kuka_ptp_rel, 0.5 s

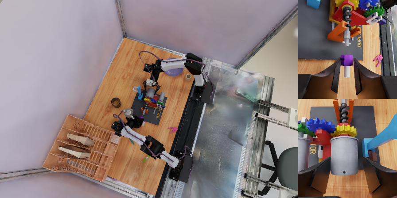R joints 7 110 75 -44 -60 -78, 356 -129 87, -2 87 -49, 100 2 1, 72. L joints -12 131 103 -72 65 63, 353 89 84, -26 -87 -42, -82 -3 57, 25. Camera 214 303 1349, 10 -28 -95, -94 -34 0

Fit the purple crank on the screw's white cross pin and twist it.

R: PTP_REL {A1 0.06, A2 -0.02, A3 -0.04, A4 0.02, A5 -0.02, A6 0.03}
R: GRIP(73.2)
L: GRIP(0.0)
